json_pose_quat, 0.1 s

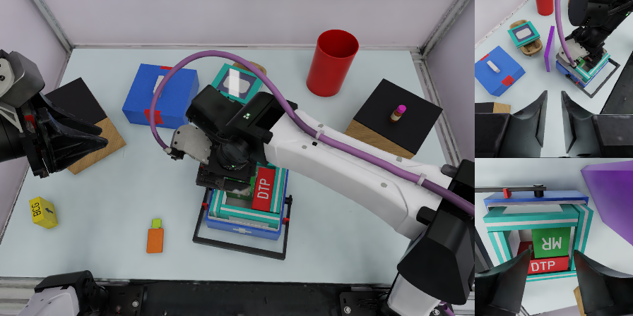R 252 8 140, 17 25 -95, 98 -16 13, 65. L 225 220 333, 54 -76 -37, -81 -58 0, 20. Camera 0 -2 707, 45 2 -89, 2 -100 -1
{"right": {"position": [0.252, 0.008, 0.140], "rotation": [0.038, -0.747, -0.647, -0.148], "gripper": 0.065}, "left": {"position": [0.225, 0.220, 0.333], "rotation": [0.257, 0.737, -0.379, 0.497], "gripper": 0.020}}

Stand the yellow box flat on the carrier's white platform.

{"right": {"position": [0.254, 0.010, 0.149], "rotation": [0.042, -0.747, -0.646, -0.153], "gripper": 0.064}, "left": {"position": [0.225, 0.220, 0.334]}}
